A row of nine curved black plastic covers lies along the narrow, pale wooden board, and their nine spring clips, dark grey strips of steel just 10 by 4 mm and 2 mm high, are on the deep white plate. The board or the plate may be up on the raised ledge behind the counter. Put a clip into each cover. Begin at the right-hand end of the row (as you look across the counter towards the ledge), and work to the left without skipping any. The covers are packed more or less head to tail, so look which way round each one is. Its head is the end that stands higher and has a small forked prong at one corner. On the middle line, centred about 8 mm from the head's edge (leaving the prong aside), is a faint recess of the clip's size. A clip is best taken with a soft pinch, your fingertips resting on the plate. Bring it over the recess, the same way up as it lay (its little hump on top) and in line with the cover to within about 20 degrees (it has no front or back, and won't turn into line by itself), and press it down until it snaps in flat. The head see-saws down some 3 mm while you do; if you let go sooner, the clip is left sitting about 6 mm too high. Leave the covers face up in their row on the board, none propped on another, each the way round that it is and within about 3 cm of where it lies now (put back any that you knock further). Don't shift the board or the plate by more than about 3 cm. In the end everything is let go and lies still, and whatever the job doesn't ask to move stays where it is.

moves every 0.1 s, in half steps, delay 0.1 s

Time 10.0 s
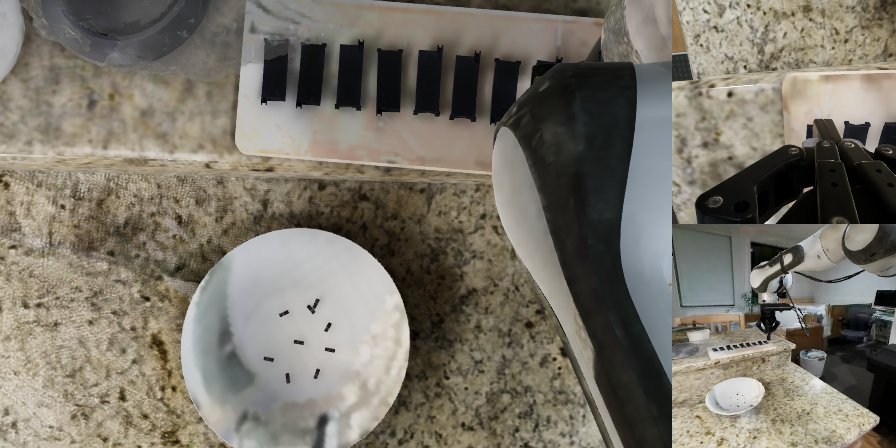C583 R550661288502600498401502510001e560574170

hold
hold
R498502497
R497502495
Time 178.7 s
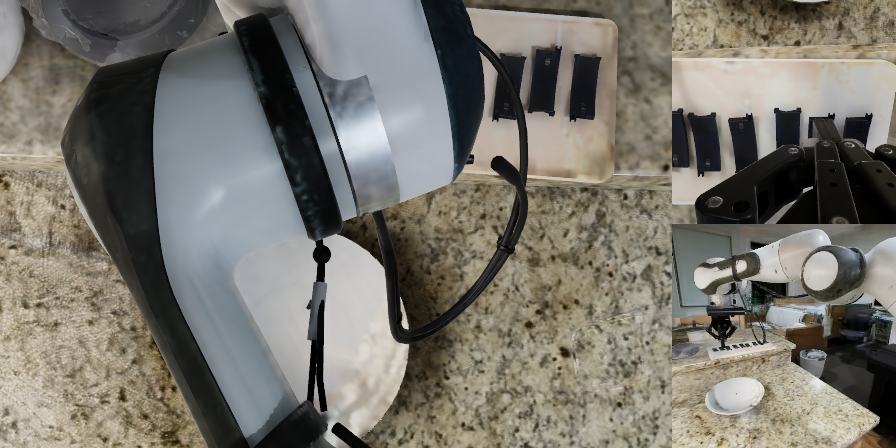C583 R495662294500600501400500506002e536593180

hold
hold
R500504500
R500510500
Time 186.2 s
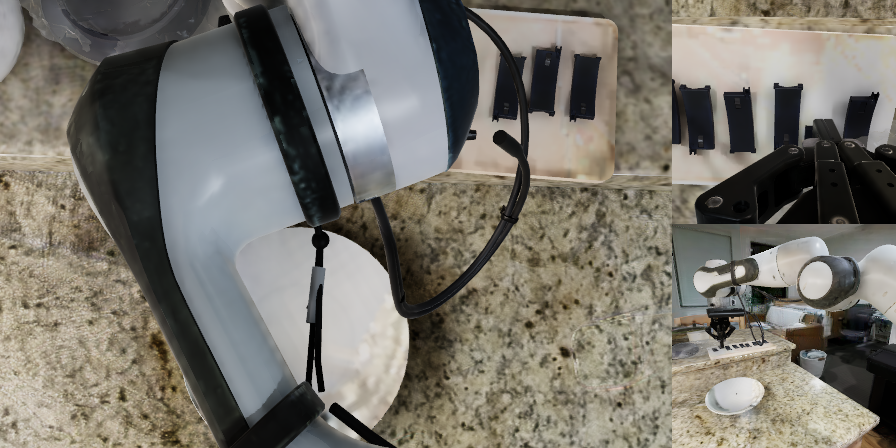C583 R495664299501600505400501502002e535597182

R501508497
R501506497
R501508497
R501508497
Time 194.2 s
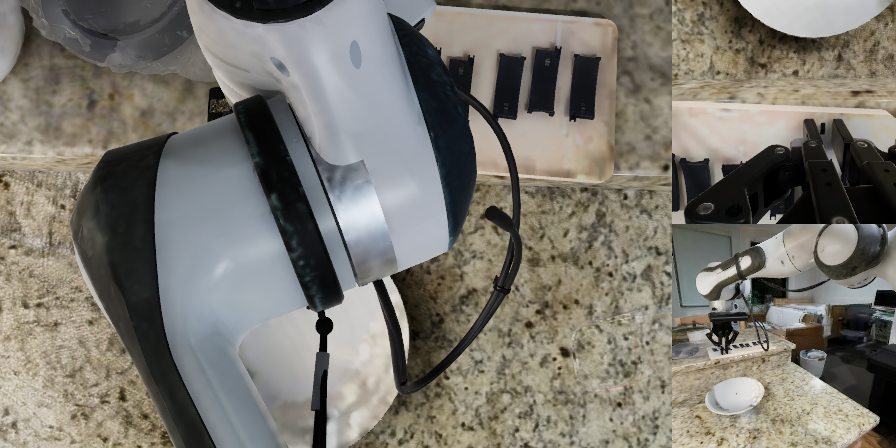C583 R494667285500600500400500502016e538582174

R500502500499500498485
R500504500499500498485
R500504500499500498487
hold
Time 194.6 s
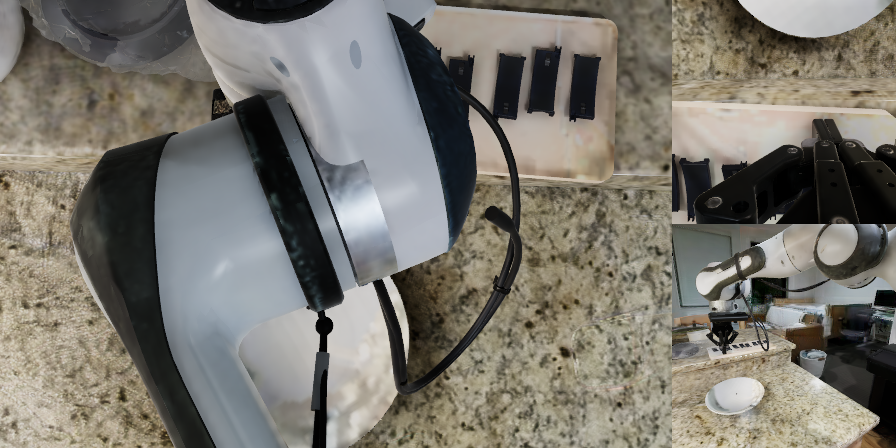C583 R494667285500600500400500502002e538582174

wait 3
R500490500
R500476500499496498498
R499464503
R501450509
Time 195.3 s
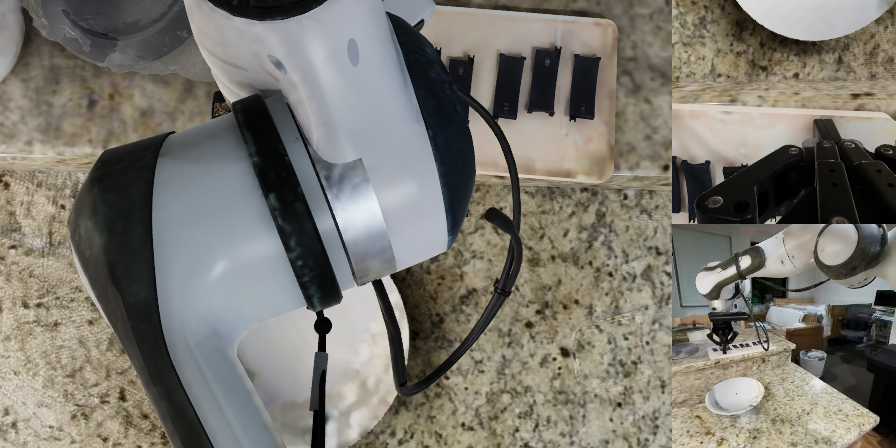C583 R494666285500600499400500502002e538582174

R501450519
R502452528
R504464541
R503478554
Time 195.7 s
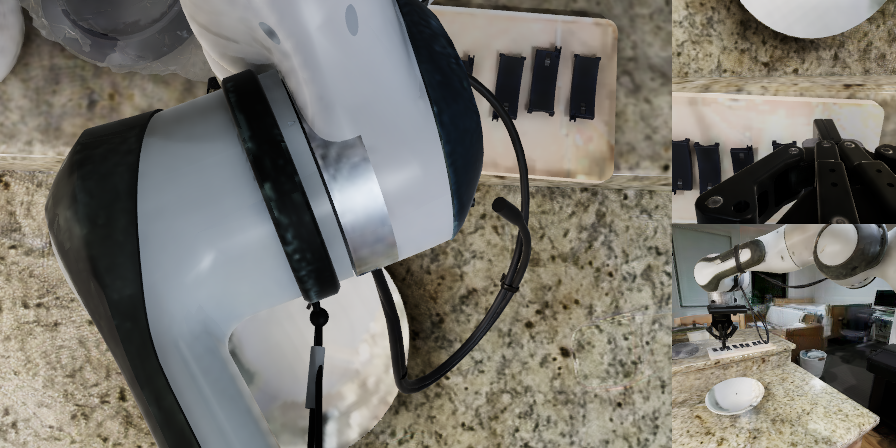C583 R495660285500600499400501502002e538582174

R503494558
R502504559
R500512550
R501514540504496499498
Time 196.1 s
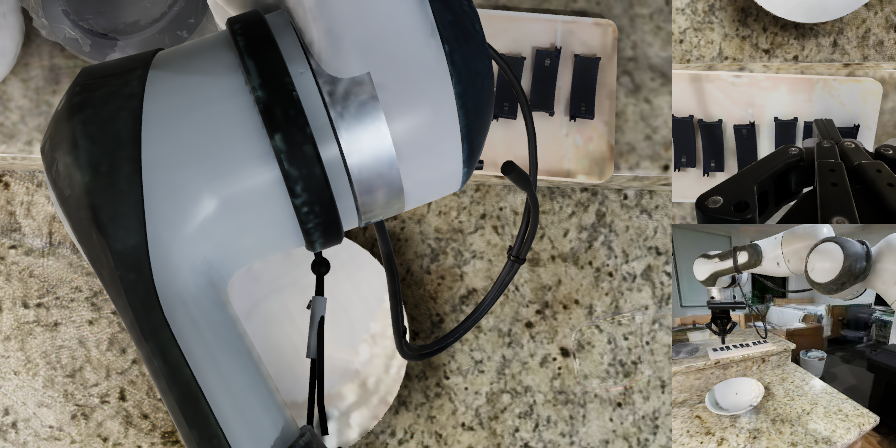C583 R495657290500600497400500503002e537591179

R501512530504496499498
R503508522505496497498
R504504517505494497498
R505504514505494497498
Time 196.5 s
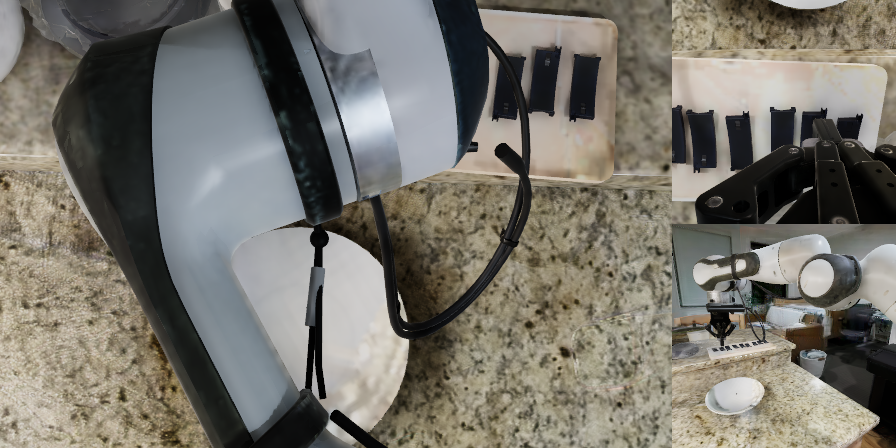C583 R494660293499600498400499503002e536597182

R506502513505494497498
R507504514505494497498
R507502514505494497498
R507502514505496497498
R507500514505496497498
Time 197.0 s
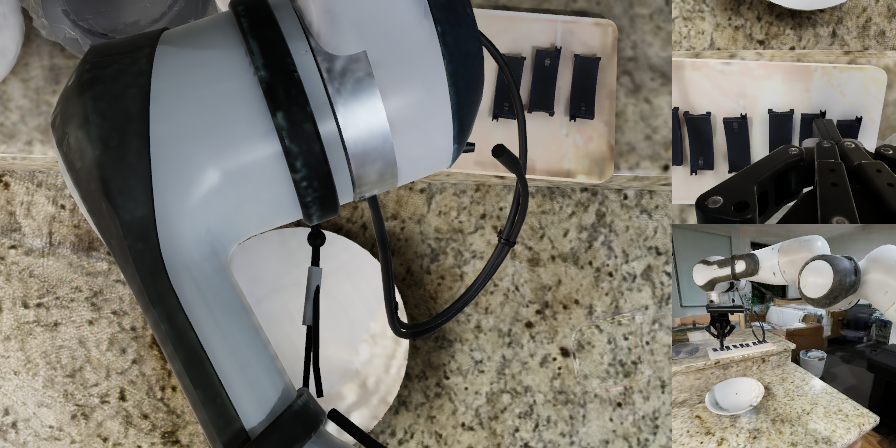C583 R494661293499600497400499503002e535597182

R508500516505496497498
R507500514505496497498
R505500514
R501500512
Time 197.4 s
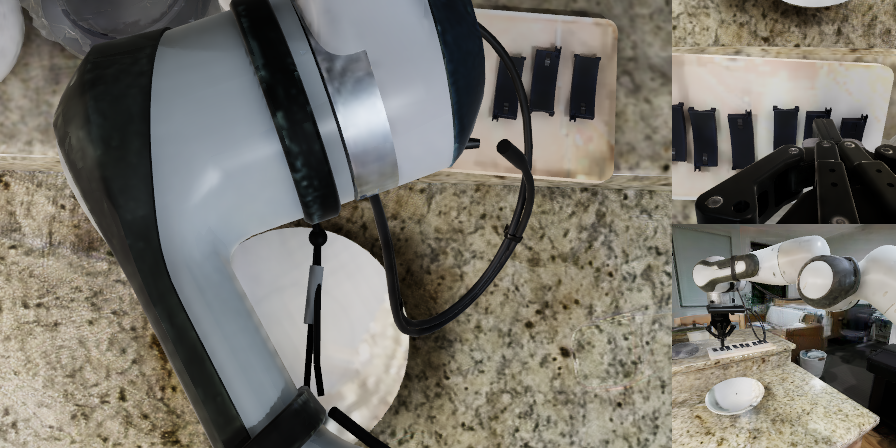C583 R495661294500600498400500502002e535597182

R498500508
R499500506
hold
hold
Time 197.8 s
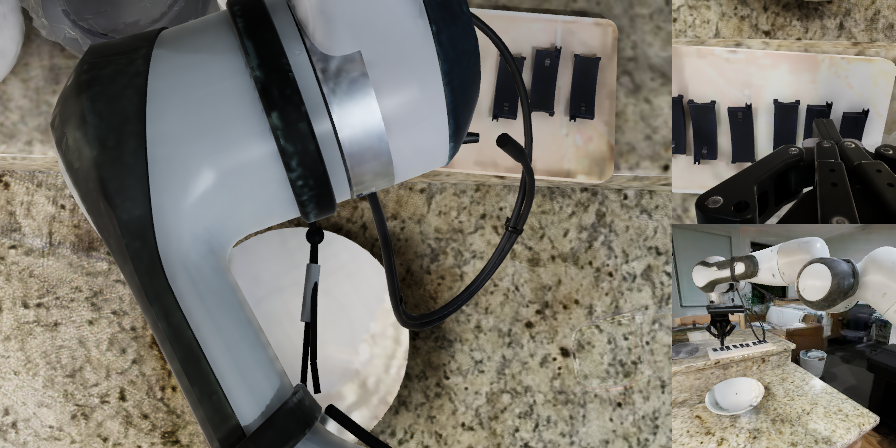C583 R495661295501600499400501501002e535598182

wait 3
R501504497500504500498
R501510494500508500498
R503510493498508501498
R503510491498508501498
R502508489498508501498
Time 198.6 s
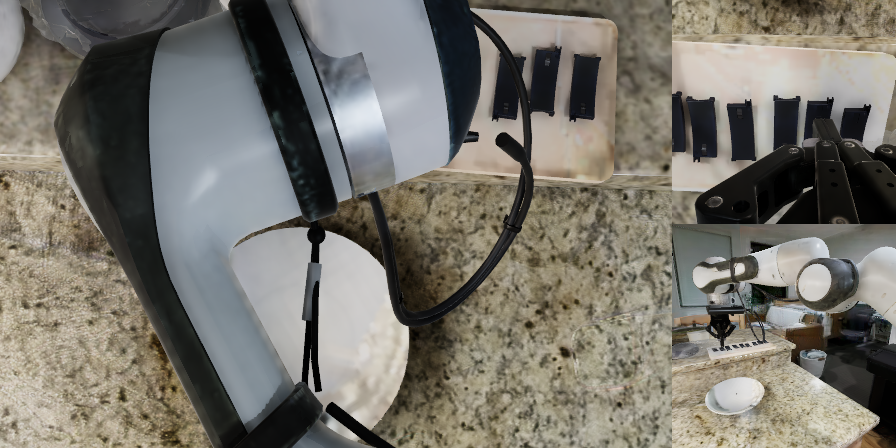C583 R495661296501600500400501502002e535598182

R502504489498506501498
R503502486496506501498
R503500486496506501498
R503500486496504501498
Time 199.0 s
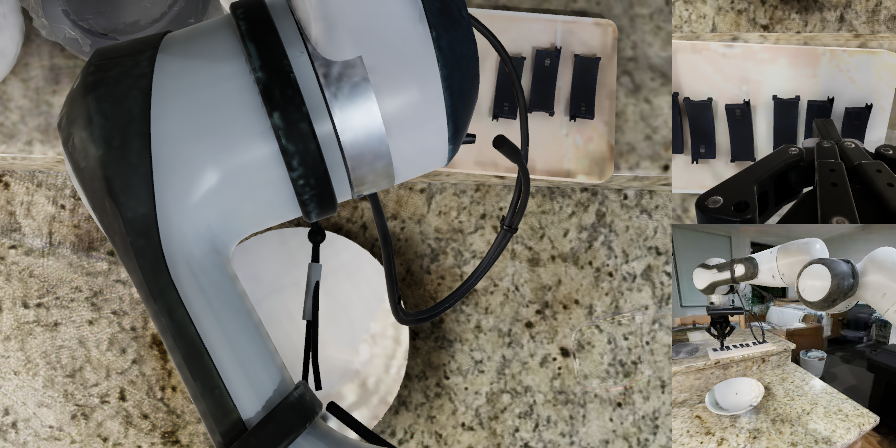C583 R495662296500600501400500503002e535598182

R503500486
R503498486
R502498489
R499498491
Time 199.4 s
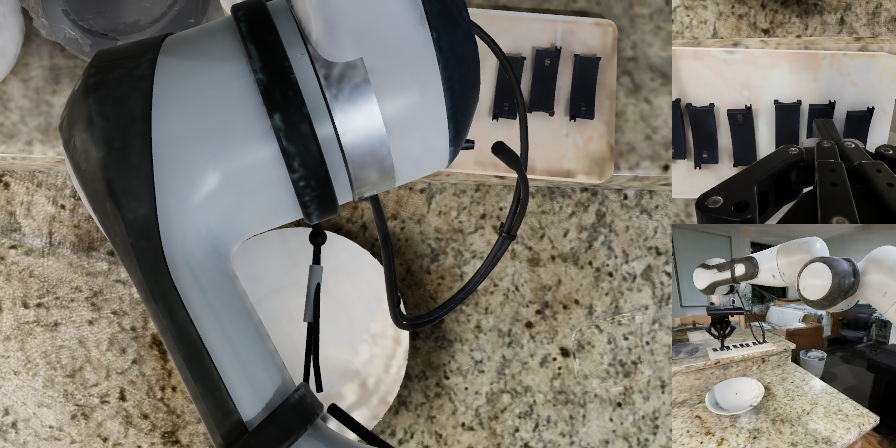C583 R496662295501600500400501504002e535597182

R498498494
R497500495
R496500498
hold
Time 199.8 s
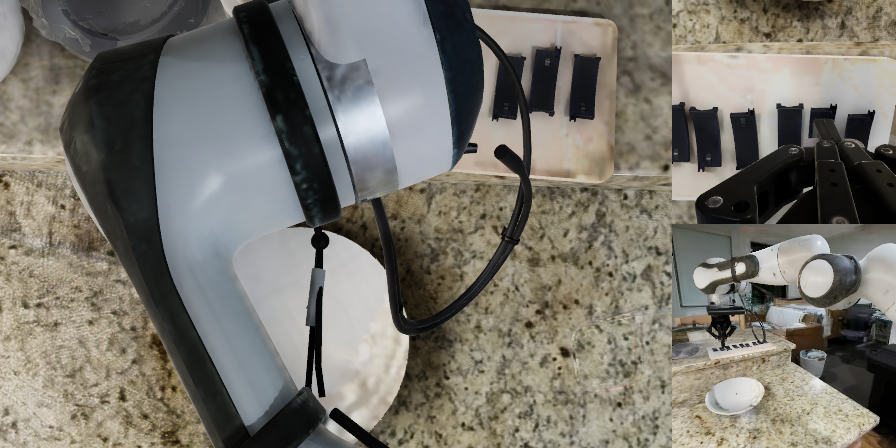C583 R496662295501600499400501505002e535596181

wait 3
R499504498
R497508499
R497510499
R497512499
R497512499
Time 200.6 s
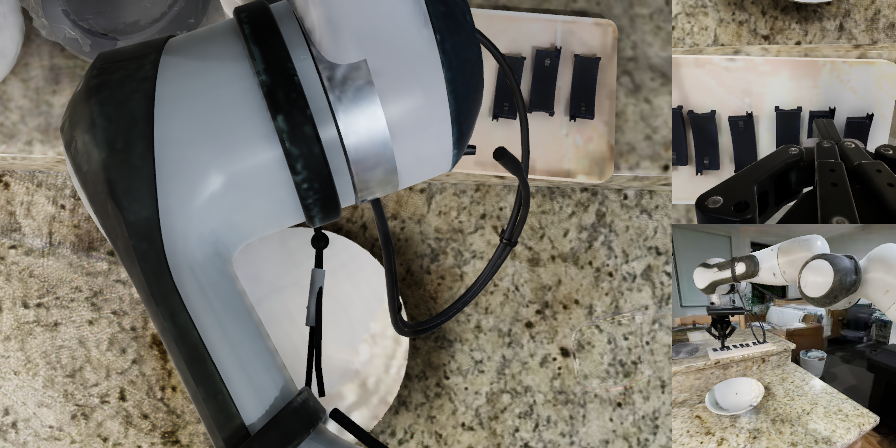C583 R496663294500600499400500505002e535596181

R498512501
R498510504
R498506504
R497504507
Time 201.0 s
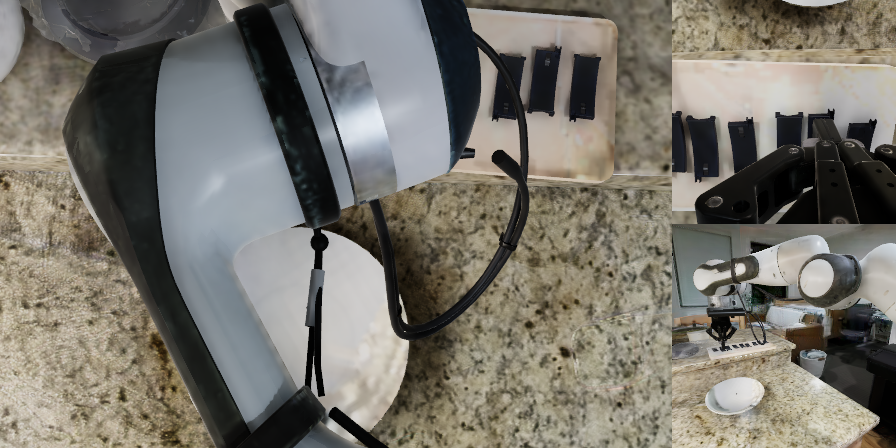C583 R496664293501600498400501505002e535596181

R497504507
R497504507
R497504507
R497502507
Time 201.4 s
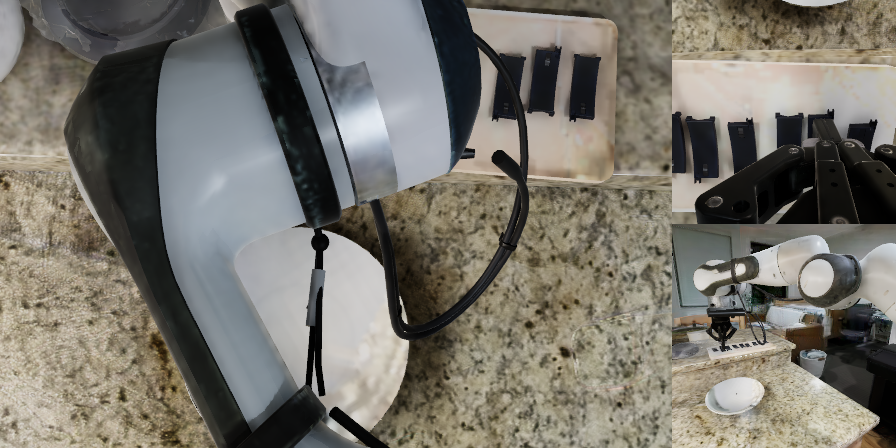C583 R496664294501600498400501505002e536596181

R498502504
hold
hold
hold
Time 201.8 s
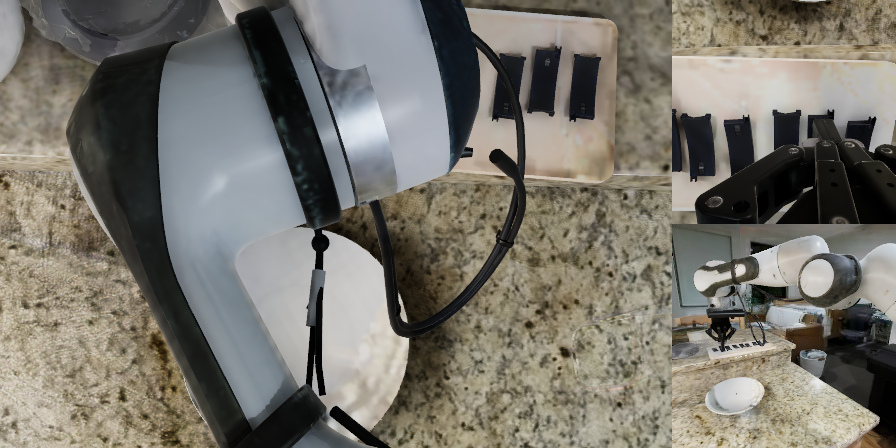C583 R495665294500600499400500504002e536596182

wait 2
R500502500
R500506500
R500508500
R500510500
R500512500
R502512499
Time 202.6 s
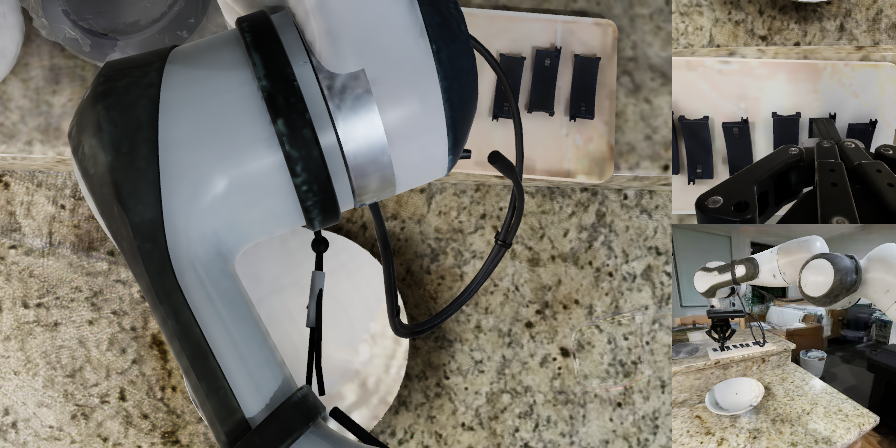C583 R495666294500600499400500504002e536596181

R502512499
R502516496
R502518496
R500500500
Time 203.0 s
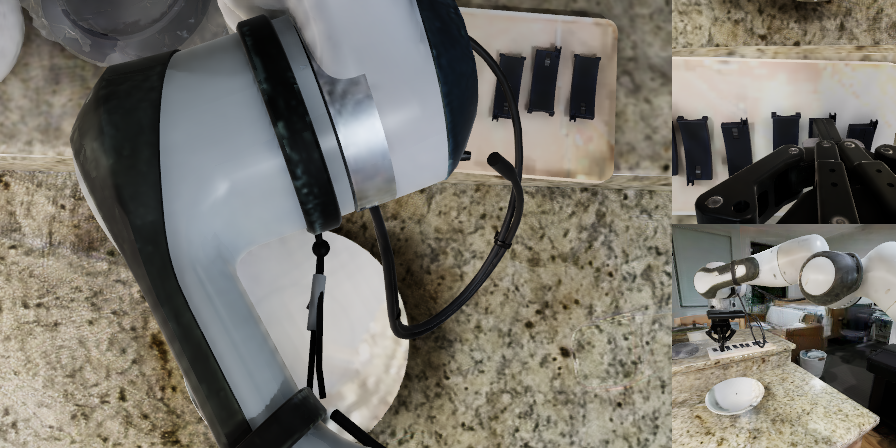C583 R495666294500600500400500504002e536595181

hold
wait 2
R500498500e500502500
R500494500e500502500
R500494500500500500514e500502500
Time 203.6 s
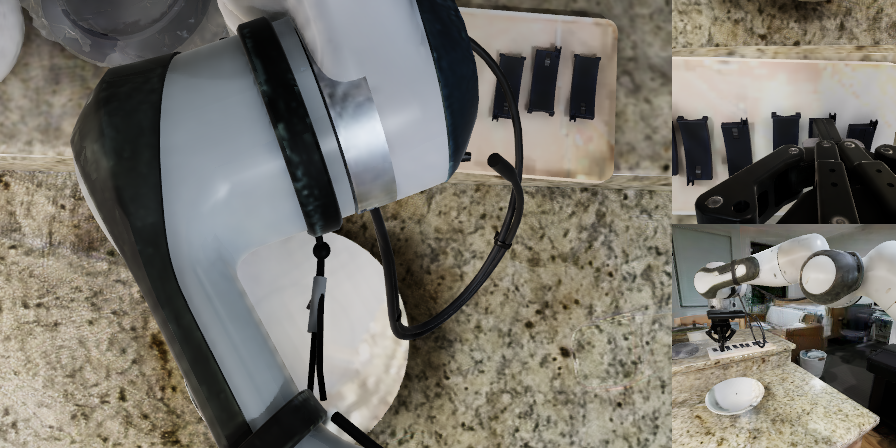C583 R495666294500600500400500504002e536595181

R500492500500500500506e500502500
R500478493500500500513
R501460487
R504438452500506500507
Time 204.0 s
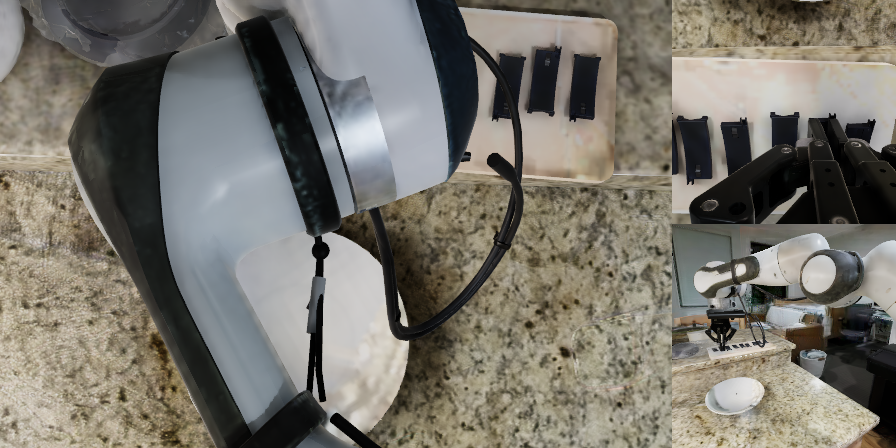C583 R495665294500600500400500504009e536595181

R503422416499512498500
R507434365497520499500
R507448329499524498500
R515510309499530498500
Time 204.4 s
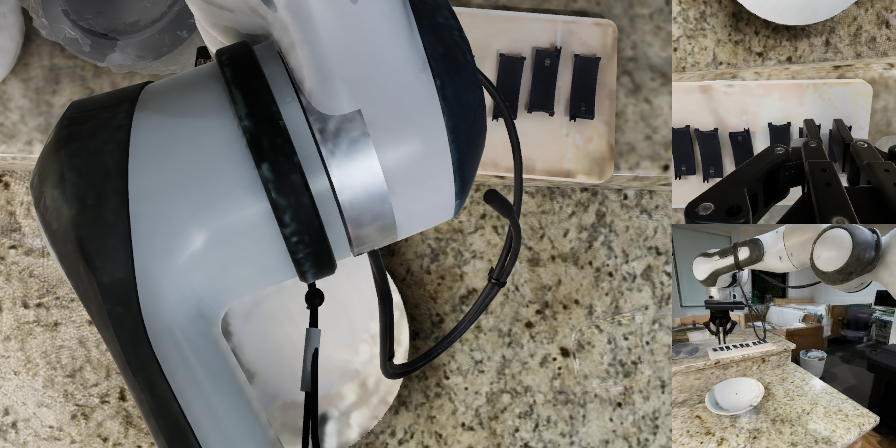C583 R494656288499600500400499508016e537585176

R526582285492532496500
R537680287483532492500
R545754298477532491500
R541772337480530492500
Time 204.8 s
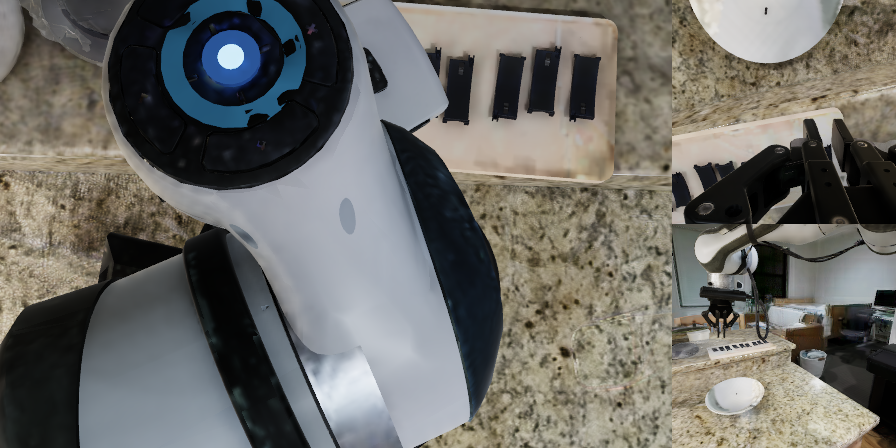C583 R491649270497600506403495525016e541564158

R531728392489528495500
R519646446499522498500
R510594483504516499500
R504556502507510500500
